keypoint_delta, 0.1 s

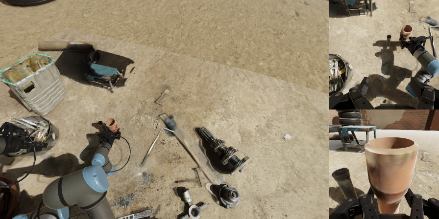R -388 1053 532, 6 38 92, 100 -1 -6, 65. L -642 743 301, 17 88 45, 93 1 -38, 87. Camera 1171, 0 83 56, 100 0 0

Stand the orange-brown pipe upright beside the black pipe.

R500503500540500497460501502 L500500500504500498496500502
